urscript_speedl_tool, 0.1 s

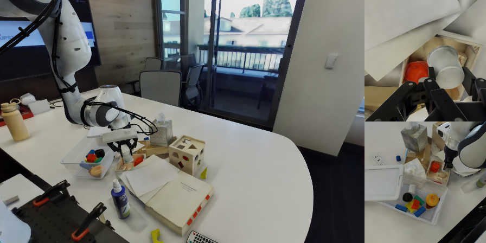R -277 534 725, 4 100 7, -97 6 -23, 40. Camera 666, -1 45 89, 100 1 0

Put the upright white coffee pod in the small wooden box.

speedl(in_tool([0.000, 0.000, 0.000, 0.00, 0.00, 0.00]), a=5)
rq_move(255)
